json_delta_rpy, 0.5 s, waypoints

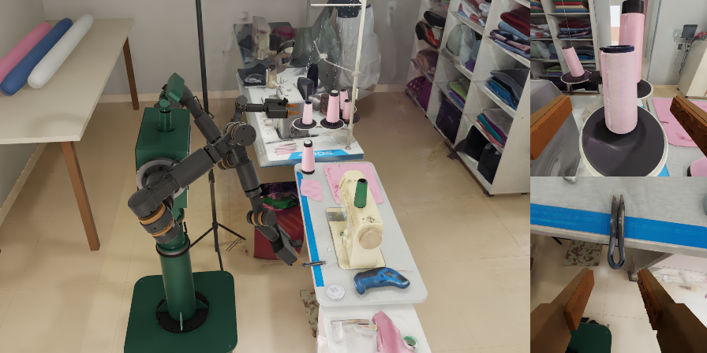R 489 -253 45, 59 5 -80, 9 -100 0, 32. L 602 582 247, 99 4 -10, 4 -100 0, 72. Camera 238 -1540 1310, 8 82 -56, 100 -10 0

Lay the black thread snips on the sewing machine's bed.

{"right": {"position": {"x": 10.6, "y": 3.3, "z": -8.5}, "rotation": {"roll": -0.1, "pitch": 0.1, "yaw": 0.0}, "grip": 0.53}, "left": {"position": {"x": 0.1, "y": -0.1, "z": 0.0}, "rotation": {"roll": -0.2, "pitch": 0.5, "yaw": 0.1}}}
